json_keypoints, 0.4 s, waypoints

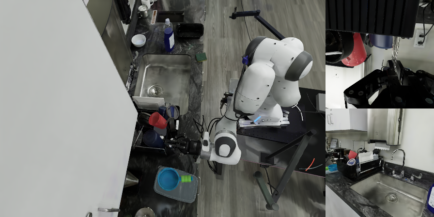R 492 385 366, 100 -1 -3, 1 100 -6, 11. Camera 352 660 1324, 19 -42 -88, -97 -24 -10
{"arm": {"points": [372.3, 386.3, 369.8, 492.1, 368.8, 367.3, 492.5, 400.2, 365.4]}}

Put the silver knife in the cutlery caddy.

{"arm": {"points": [372.3, 386.7, 365.0, 492.1, 375.5, 361.9, 492.3, 395.5, 360.5]}}
